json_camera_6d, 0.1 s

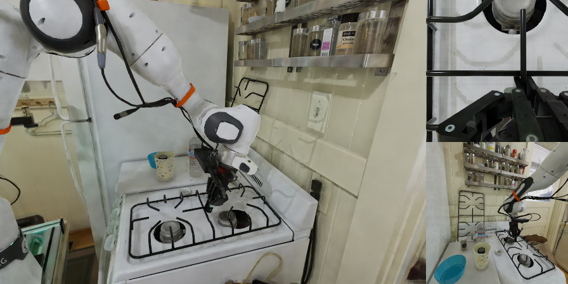R -14 215 718, -37 91 21, -30 -33 90, 8. Camera 508, 2 -94 -34
{"arm": {"position": [-0.014, 0.215, 0.718], "rotation": [-0.881, -0.268, -0.391, -0.298, -0.328, 0.897], "gripper": 0.008}}

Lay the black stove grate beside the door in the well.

{"arm": {"position": [-0.012, 0.222, 0.721], "rotation": [-0.880, -0.289, -0.376, -0.290, -0.301, 0.909], "gripper": 0.000}}
